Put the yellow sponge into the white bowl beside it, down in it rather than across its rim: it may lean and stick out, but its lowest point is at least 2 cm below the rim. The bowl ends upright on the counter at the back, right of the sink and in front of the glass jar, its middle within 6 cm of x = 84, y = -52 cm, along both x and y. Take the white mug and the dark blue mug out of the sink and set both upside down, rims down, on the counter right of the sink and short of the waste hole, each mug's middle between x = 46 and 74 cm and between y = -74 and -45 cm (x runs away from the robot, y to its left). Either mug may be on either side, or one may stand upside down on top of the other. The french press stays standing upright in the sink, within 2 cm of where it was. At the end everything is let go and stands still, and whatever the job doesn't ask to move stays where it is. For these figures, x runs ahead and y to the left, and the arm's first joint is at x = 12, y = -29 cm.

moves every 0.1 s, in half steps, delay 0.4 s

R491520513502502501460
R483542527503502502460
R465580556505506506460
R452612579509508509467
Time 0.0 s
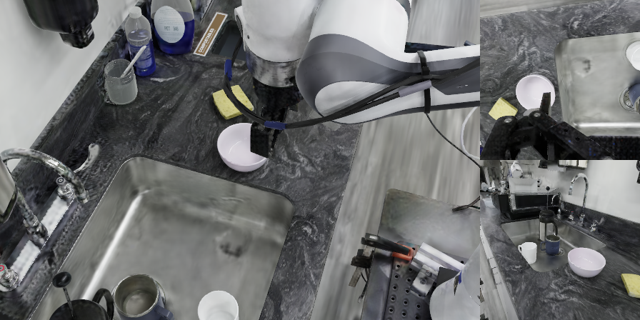C552 R516659388507599515458517411088e626584343

R445634596510510510476
R443642599510510510485
R440642600510510510494
R439640599510510510500
R438638596511510508500
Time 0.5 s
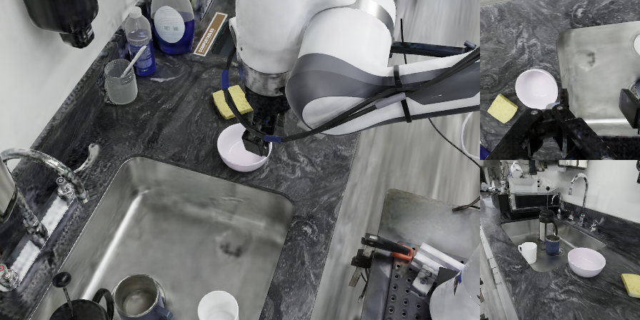C552 R512670394504598517455517412052e622583345

R438638596511510508500
R448630581510508507500
R456620570505506506500
R466592552504504505500
R474566540503504502500
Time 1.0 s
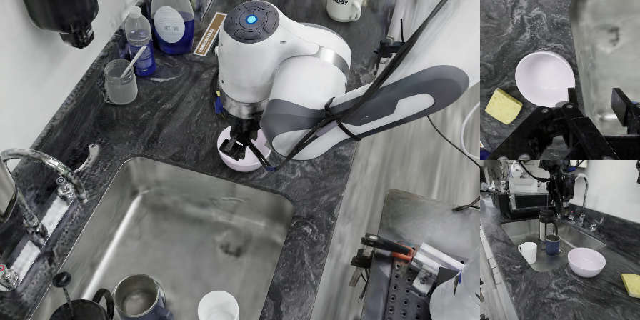C552 R502696412499597523450520416041e603582354

R479534527
R482510519
R484498516
R488494514
R489494512
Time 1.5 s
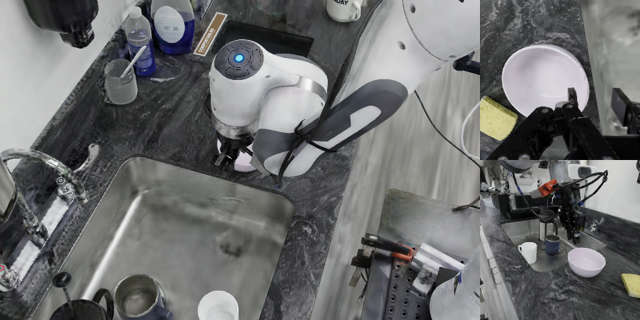C552 R498717421499597525447521418041e587585363

R492496511
R493496510
R494500508
R497502505
hold
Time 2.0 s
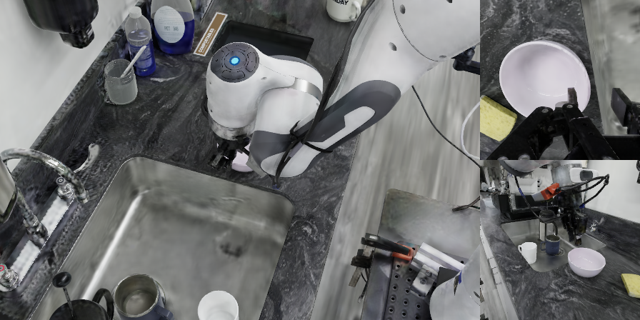C552 R497717422498597526446521418041e585586364

hold
hold
hold
hold
hold
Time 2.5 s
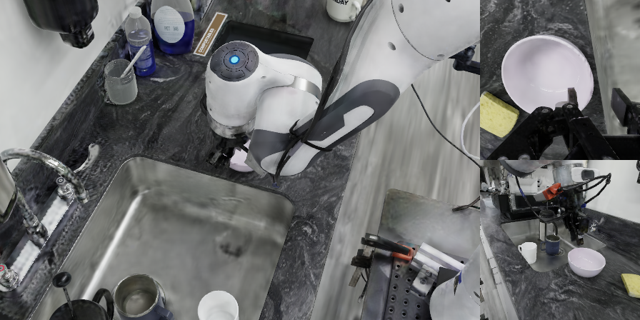C552 R496717423498596527446521419041e585586365

R499514502
R498530506
R497544508
R498552510
R498546510
R496538509
R495522507
R497510505
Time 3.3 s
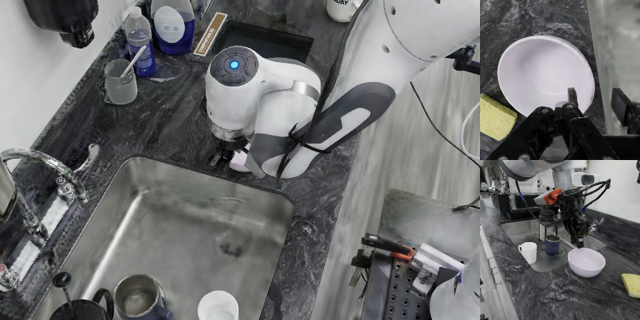C552 R496722424497596527446521418041e582588366

R498502503
hold
R499498502502500501460
R500498500500500500460
R501500498500500500462
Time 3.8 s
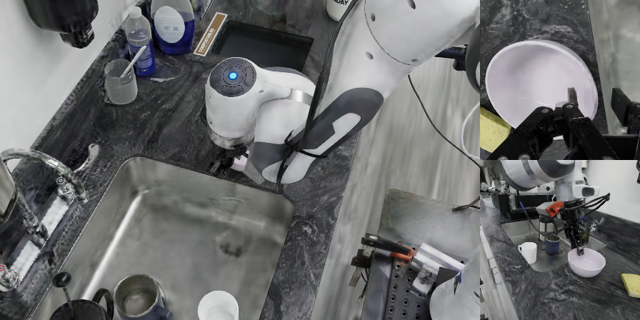C552 R496726425498596527446521418041e579589369

R501500498500500500471
R501500498500500500481
R501500498500500500490
R502502497500500500493
R502502497500500500493
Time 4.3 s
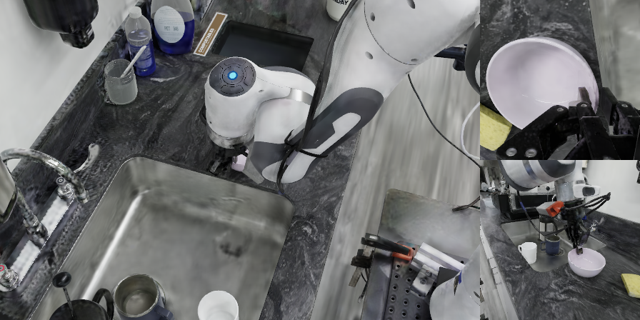C552 R495726425497596527446521419015e579589369

R502502497500500500493
R502502497
R502502497
R502502497
R502502497
hold
R501474498
R498448499
R460436526
R421428550
R384442575
R358464588
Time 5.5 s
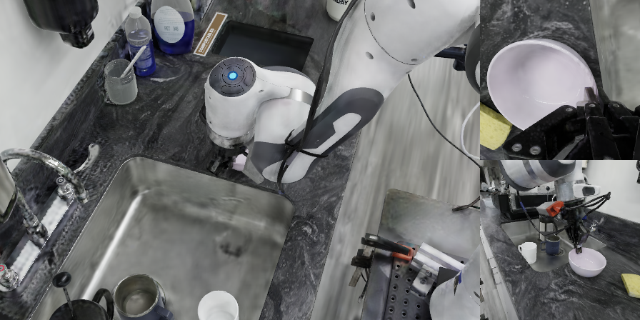C552 R495726425497596527446522419006e578590369

R346492595496496495493
R338510599495496494493
R348520592495496494493
R360520585493498495493
R396526562495498497494
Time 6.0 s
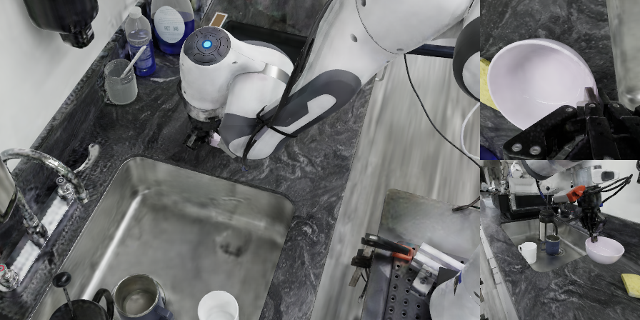C552 R481716435495596529444522420006e574592371

R427528542495498497493
R457528523495498497493
R475522512493498495493
R484514506493498495493
R488508504494498498493
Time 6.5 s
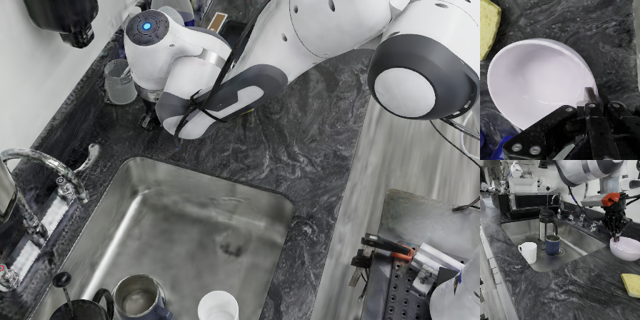C552 R458722450496595530445522420006e557607380

R492500501494498498493
R493500500494498498493
R493500500494498498525
R493500500494498498525
R493500500494498498525
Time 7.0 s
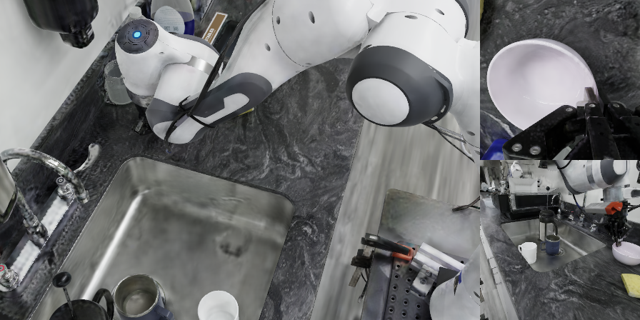C552 R456726451497596529445523420006e553612382

R493498500494498498515
R493496500494498498507
R497494500
R498496499
hold
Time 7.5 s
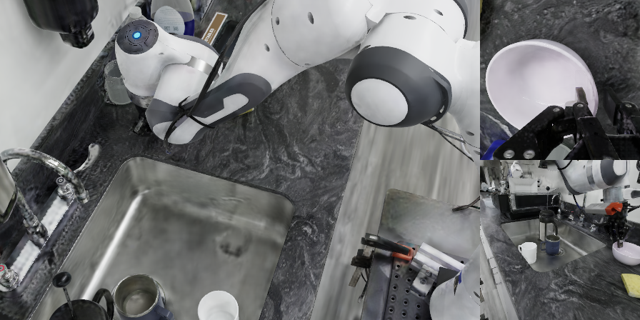C552 R456727451497596529445522419032e553613383

hold
hold
hold
hold
hold
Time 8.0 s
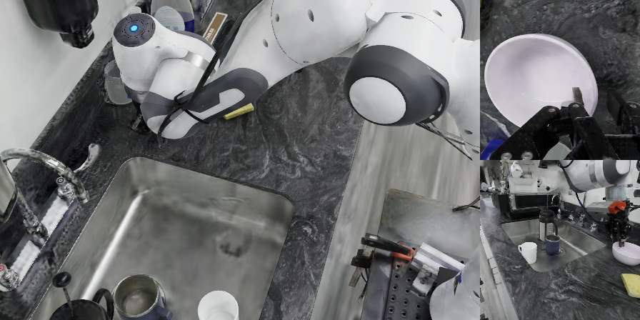C552 R455726451497596526446521418032e553613384

hold
R502472494
R505446486
R535428502492474487540
R568416518484448474540
R599434547475426463540
R616458571471414458540
R621486582472406453535
R615508583474402450526
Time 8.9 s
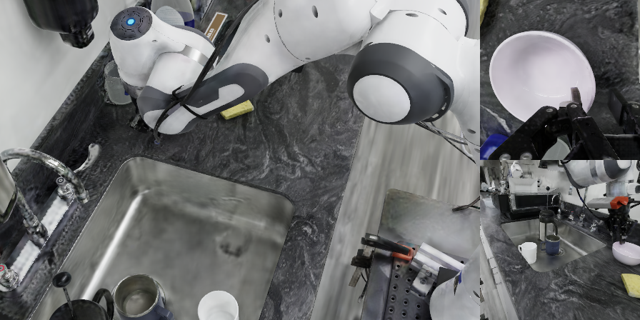C552 R457720451500597523456521413044e555612385

R595522574480410452518
R579530572489416453509
R553528557496436463500
R537522545499452473500
R518510530501470484500
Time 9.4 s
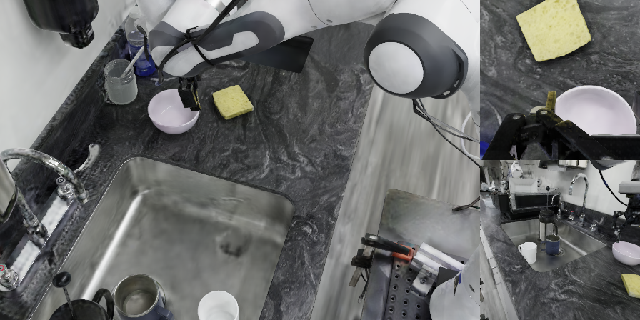C552 R482715465521597511516507402088e561611392

R508500523504484491500
R503494517505492496500
R501492516507496497500
R501494513507496497500
R501494513507498497500
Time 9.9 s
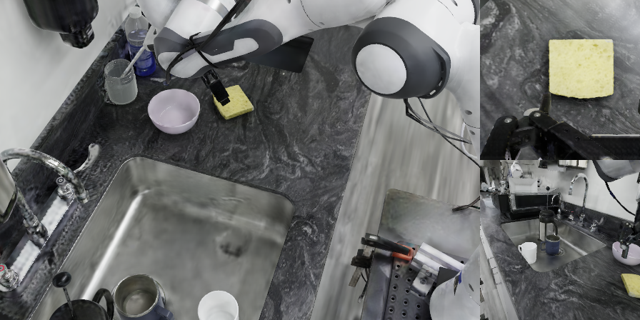C552 R489720471532594514545498411088e559616395

R500496510
R498498506
hold
hold
hold
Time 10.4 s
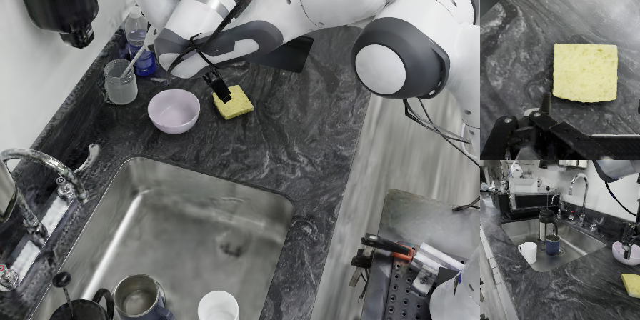C552 R490719472533593516546499411088e559616395

hold
hold
hold
hold
hold
hold
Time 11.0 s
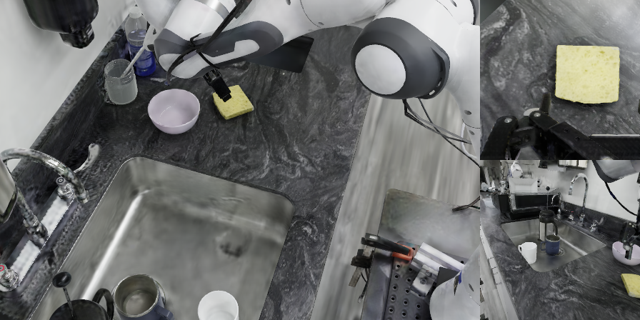C552 R490719473533593517547500412088e559616395

hold
R502500504500518503500
R504500505502536504500
R508502510500566507500
R510506514499590512500
R509506519498606513500
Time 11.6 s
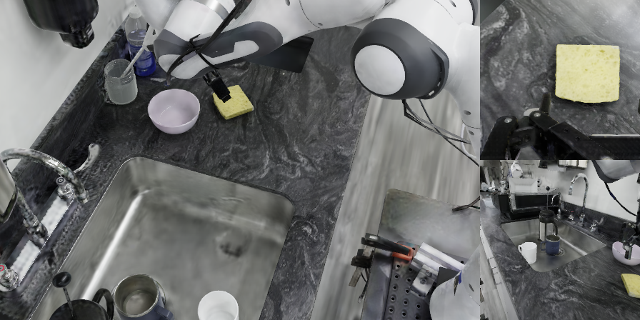C552 R489719473533593518545501411088e559617396

R505508521500612514500
R502508521500616514500
R501508520500616514500
R501508520500616514500
R501506520500616514500
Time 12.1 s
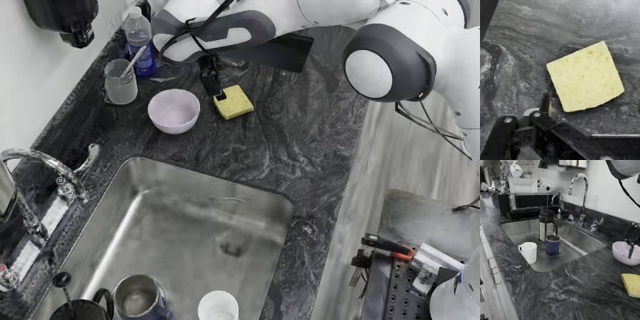C552 R492719475533594502493505400088e558621399

R503512517499604512500
R502518514499592512500
R498534510499564509500
R497548505500540507500
R496558499501522506500
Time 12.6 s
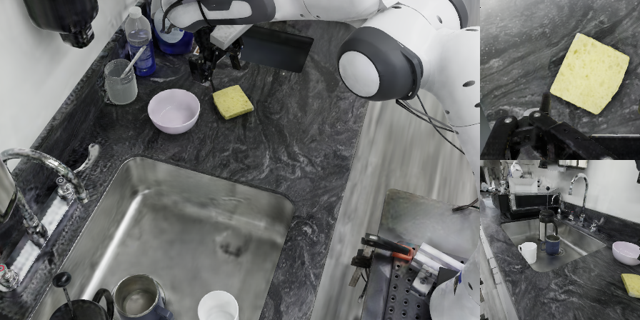C552 R493721480520597484428503431088e559627405

R497562498499512504500
R498556496499508504500
R498548499499504504500
R498530499499504504500
R498516499499504504500
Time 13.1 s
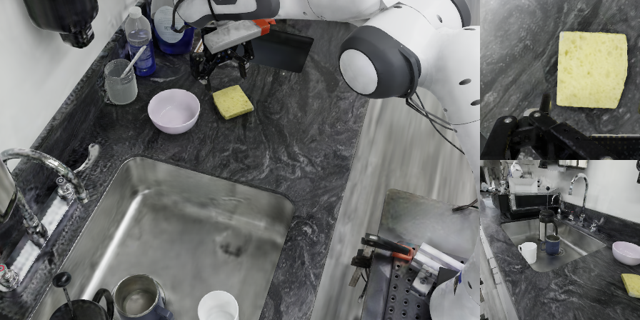C552 R493729481513597480412502453088e560629407

R498504499501504506460
R497498500501504506460
R498498499501502506460
R500498497499502504460
R501498496499502504460
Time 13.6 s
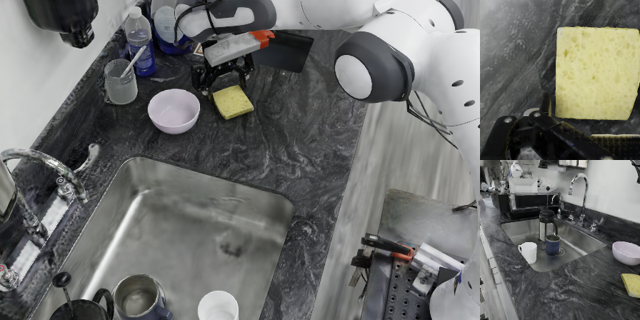C552 R493735481513597480412503453085e559632408

R502498494499500504460
R503498495499500502460
R503496495499498502460
R503496495
R502498497
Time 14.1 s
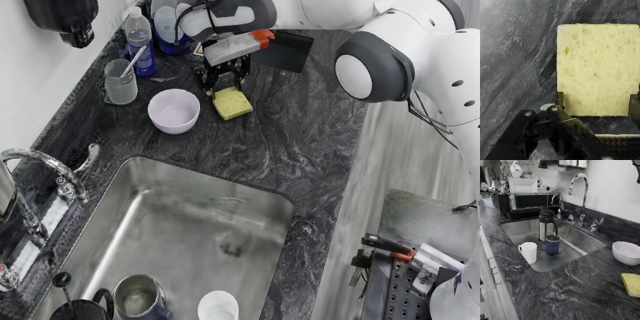C552 R493735481511597480411501455065e560631408

hold
hold
hold
hold
R500474503503500500490
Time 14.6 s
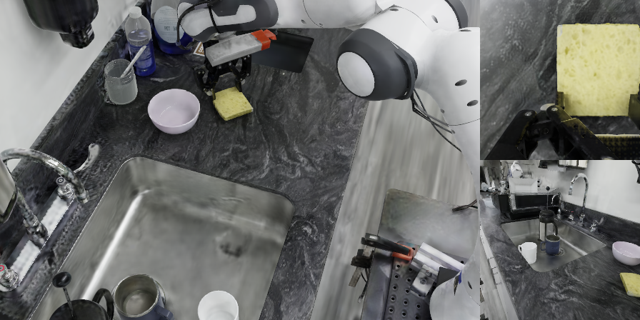C552 R493735481510597480411500455065e560630407

R500450503504498501490
R493404500511496505490
R487366494518492510490
R451364476531486519490
R422378458543480525490
R397412438553476529490
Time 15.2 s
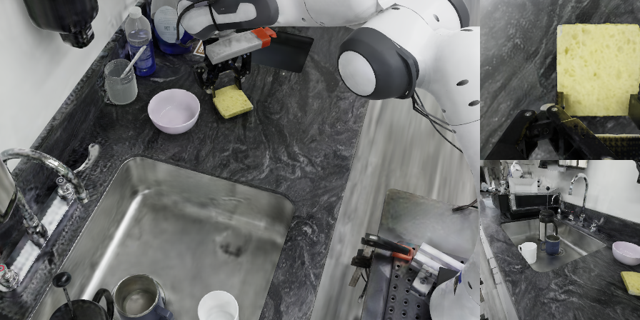C552 R492731481509598482411500454065e561626405

R383440423558472533490
R380468424558474533490
R381484429555476533490
R418522457537484524490
R451552483524492514490
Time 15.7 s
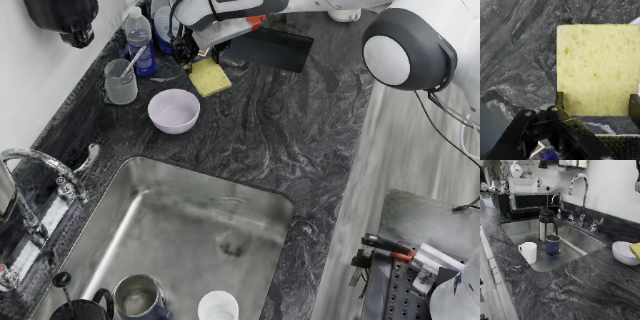C552 R474709477490599508418497443064e563611394

R479558505513498506490
R487552518508502503490
R486544517
R481538513
R479534510
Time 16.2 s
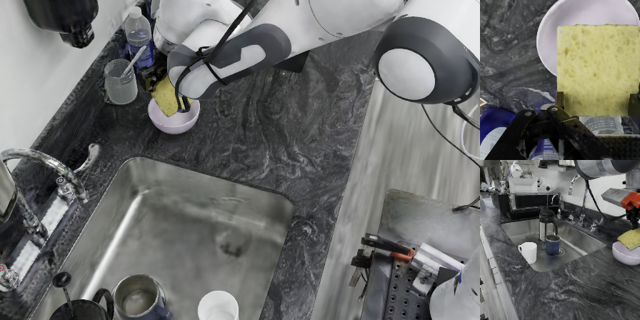C552 R459712467474592528426499433064e562605385

R480534508
R480526508
R480518508
R481512509503502500524
R481508509503502500524
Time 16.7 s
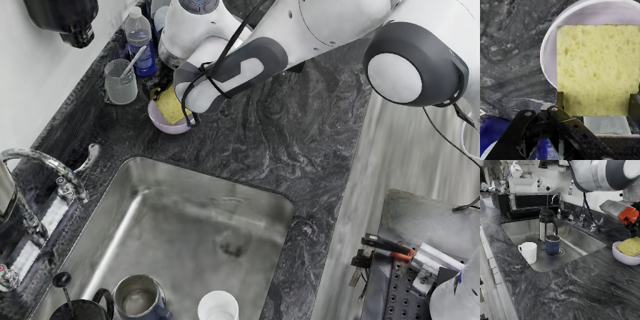C552 R459718468473592529425499433064e560608386

R481506509503502500524
R481506509503500500517
R484506509502500501508
R489504505
R493502503
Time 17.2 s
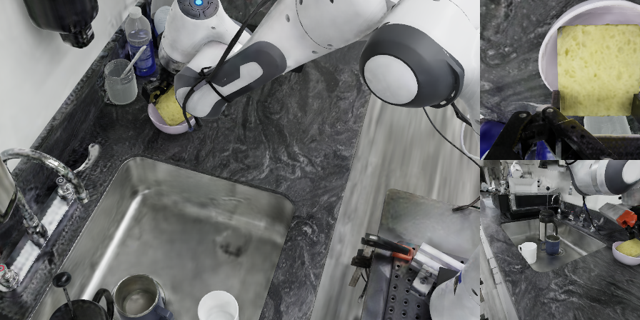C552 R459720469473592530425500434080e559609387

hold
hold
R502496497
R502498497
R502498497
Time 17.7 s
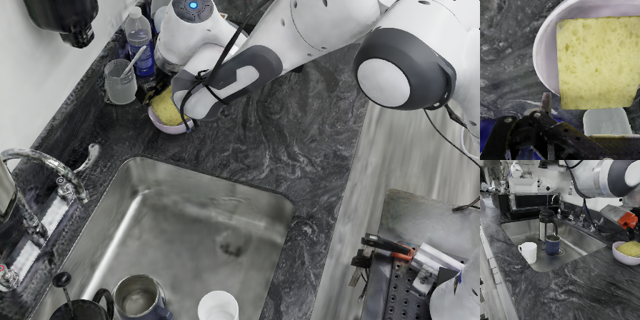C552 R457721470473591531425500434088e558611388

R502498497
R502498497
R502498497
R502498497
R504498498
R504498498
R504498498
R504498498
R504498498
R504498498
R504498498
R504498498
R502500497
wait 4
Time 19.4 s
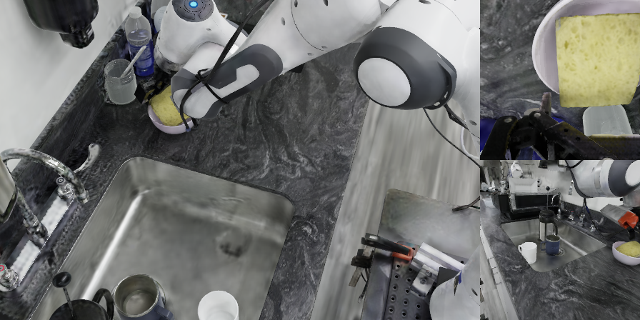C552 R457721470473591531425500434088e558611388

hold
R502472497
R507442493
R512408462498502496460
R520388429495504494460
R523414377488510489460
R521446337483516486465
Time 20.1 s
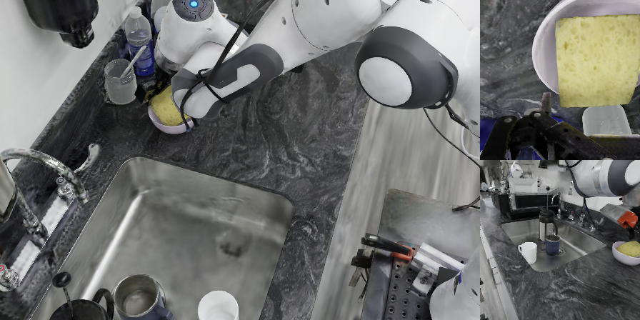C552 R456718470472591531425500434088e560608386

R520482314481520485474
R520500311481522482484
R521512317483522483493
R520514324483524483500
R518522327483524486500
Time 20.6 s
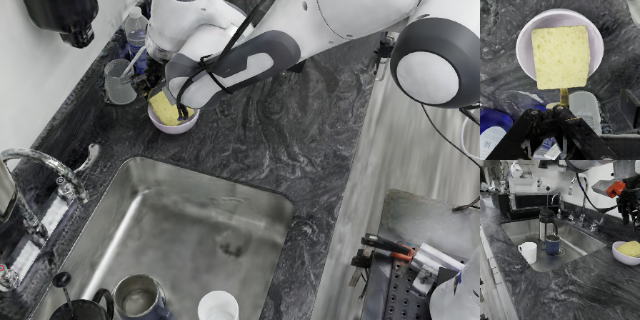C552 R457704453476593527423499436052e565600378

R517530329483524486500
R516546333483522486500
R514560337482522487500
R511578342482522487500
R508590349481524489500
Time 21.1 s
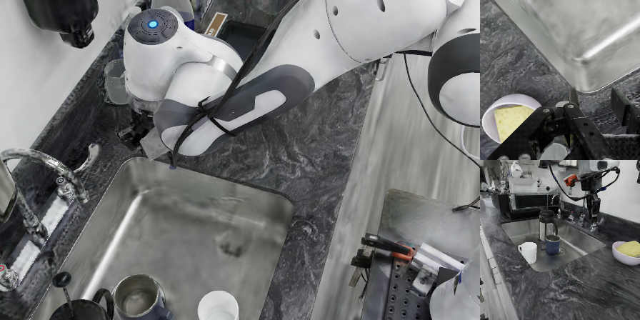C552 R458707414488598517416499446040e568594366

R503604353481522489500
R496612358481522489500
R491618384484520491500
R484620408488518496500
R482604449491514499500
